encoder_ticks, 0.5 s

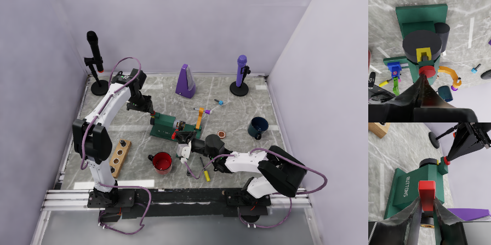R joints 50 83 24 53 -17 -56, 242 16 171, 39 92 -10, 56 -15 81, 19. L joints -19 108 101 -75 5 -93, 359 142 180, 12 -13 -98, 95 -26 15, 0. Camera -165 17 978, 51 -4 -86, -2 -100 3
2619,2994,2317,2645,1852,1409,19,1835,3274,3193,1197,2102,992,0

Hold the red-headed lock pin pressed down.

2615,2998,2320,2657,1832,1418,0,1836,3286,3196,1194,2094,994,0
